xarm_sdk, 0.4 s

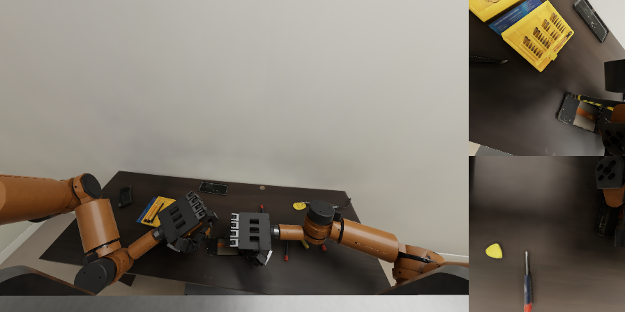R 351 -13 9, 8 11 -99, -61 -78 -14, 22, tips -97 -86 136, -90 -103 137, -65 -118 137, -37 -90 44, -19 -109 35. L 394 104 100, 11 -40 -91, 91 -33 25, 0, tips -101 90 130, -93 107 137, -45 75 92, -37 91 42, -19 109 35. Base. Camera 93 1 744, 75 0 -66, 0 -100 0
right.set_servo_cartesian([351.5, -12.6, 9.0, -172.0, 0.4, -37.7])
right.set_gripper_position(127)
right.move_thumb(-96.8, -85.6, 135.6)
right.move_index(-89.8, -102.7, 137.0)
right.move_middle(-64.5, -118.5, 137.5)
right.move_ring(-36.9, -90.2, 43.6)
right.move_little(-18.8, -109.1, 34.7)
left.set_servo_cartesian([394.3, 104.0, 99.5, 164.4, 19.4, 64.6])
left.set_gripper_position(0)
left.move_thumb(-101.4, 90.2, 130.0)
left.move_index(-93.4, 107.5, 136.7)
left.move_middle(-44.5, 75.0, 92.1)
left.move_ring(-36.9, 90.5, 42.2)
left.move_little(-18.7, 109.3, 34.8)
base.move(0.0, 0.0, 0.0)

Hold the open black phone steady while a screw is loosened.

right.set_servo_cartesian([351.4, -12.5, 9.1, -171.9, 0.4, -37.7])
right.set_gripper_position(125)
right.move_thumb(-97.0, -85.4, 136.0)
right.move_index(-89.5, -102.4, 137.1)
right.move_middle(-64.4, -118.4, 137.5)
right.move_ring(-37.0, -90.3, 43.3)
right.move_little(-18.8, -109.1, 35.0)
left.set_servo_cartesian([392.9, 106.0, 98.4, 165.0, 19.2, 75.5])
left.move_thumb(-101.0, 90.0, 130.3)
left.move_index(-94.0, 108.3, 136.9)
left.move_middle(-44.8, 75.5, 92.7)
left.move_ring(-36.8, 90.6, 43.0)
left.move_little(-19.0, 109.7, 34.6)
base.move(0.2, -0.1, 0.0)
